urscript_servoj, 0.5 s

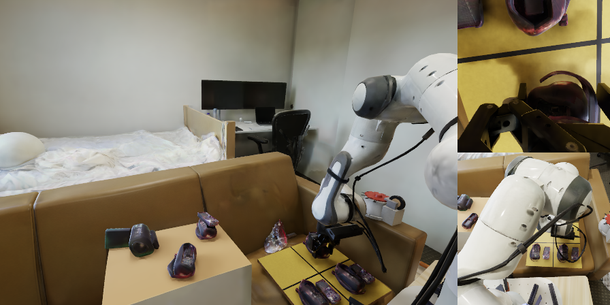R joints -40 62 3 -112 -19 172 -3, 444 -281 109, 0 3 -100, 26 97 3, 72. Camera 1 467 776, 81 -52 -28, -54 -84 0
servoj([-0.6921, 1.0891, 0.0593, -1.9478, -0.3339, 3.0032, -0.0545])
rq_move(38)

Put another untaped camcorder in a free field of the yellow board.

servoj([-0.6645, 1.1721, 0.0387, -1.8553, -0.3366, 3.0086, -0.0514])
rq_move(159)
